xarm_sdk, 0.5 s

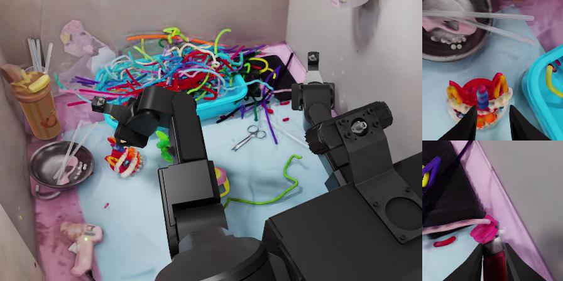R 522 -322 53, 58 -43 -69, -51 -86 11, 22. L 570 168 90, 41 37 -83, 81 -57 14, 32. Camera -147 288 929, 57 -28 -77, -43 -90 0
right.set_servo_cartesian([522.1, -321.7, 53.4, 171.0, -45.3, -24.2])
right.set_gripper_position(189)
left.set_servo_cartesian([570.2, 167.7, 90.1, 170.4, -32.2, 60.3])
left.set_gripper_position(268)

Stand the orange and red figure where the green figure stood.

right.set_servo_cartesian([522.3, -321.5, 53.5, 171.0, -45.3, -24.2])
right.set_gripper_position(144)
left.set_servo_cartesian([570.1, 179.9, 60.9, 172.1, -30.0, 61.9])
left.set_gripper_position(222)
